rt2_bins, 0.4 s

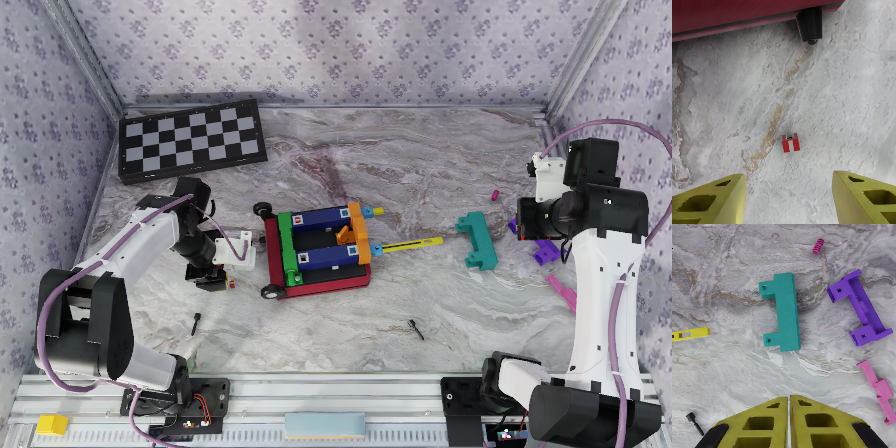R 242 -334 257, 47 2 -88, 2 -100 -1, 0. L 234 227 68, 0 -26 -97, -100 -2 0, 42. Camera -170 -2 953, 50 0 -86, 0 -100 0

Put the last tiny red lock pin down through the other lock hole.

0 128 128 128 128 128 128 255 126 126 103 128 128 151 139
